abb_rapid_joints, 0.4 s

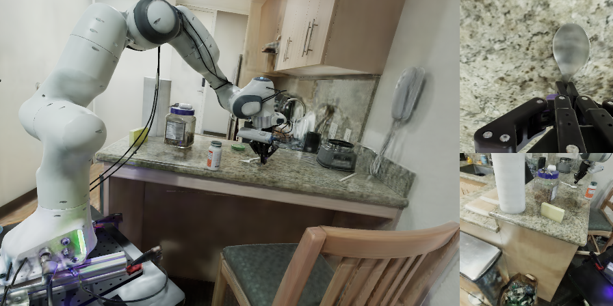R joints 7 25 -20 -107 20 147 -33, 701 -138 26, 32 -2 -95, -10 99 -5, 6. Camera -197 -665 345, 75 60 -29, 65 -75 15
MoveAbsJ [6.8,24.6,-19.7,-106.9,20.0,147.3,-32.7], vmax, fine, tool0;
g_MoveTo 6.0;

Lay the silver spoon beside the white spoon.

MoveAbsJ [6.4,26.4,-19.5,-105.2,20.3,148.6,-33.0], vmax, fine, tool0;
g_MoveTo 0.4;
